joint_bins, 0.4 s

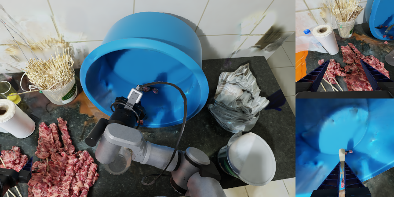R joints -57 -16 50 -94 16 104 0, 529 -110 205, 80 -41 -44, -51 -85 -13, 12. L joints 25 36 27 -142 55 59 98, 343 331 196, 80 -19 -58, -25 -97 -2, 103. Camera 152 -9 959, 43 -17 -89, -15 -98 12

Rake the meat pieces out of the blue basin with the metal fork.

126 127 126 128 127 129 126 0 128 128 128 128 128 128 128 255
